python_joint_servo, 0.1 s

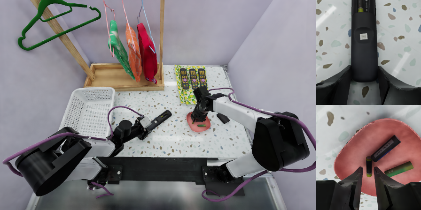R joints 18 101 61 -41 9 47, 296 -207 29, 20 -10 -98, -50 -87 -1, 19. L joints -35 91 11 52 15 8, 238 86 19, 54 -71 -45, -79 -61 1, 47. Camera 29 26 703, 47 0 -88, 1 -100 0
right.servo_j([0.310, 1.758, 1.062, -0.708, 0.166, 0.818])
right.gripper.move(0.019)
left.servo_j([-0.613, 1.583, 0.184, 0.911, 0.263, 0.148])
left.gripper.move(0.047)

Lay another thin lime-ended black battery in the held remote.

right.servo_j([0.309, 1.786, 1.061, -0.706, 0.163, 0.816])
right.gripper.move(0.018)
left.gripper.move(0.000)
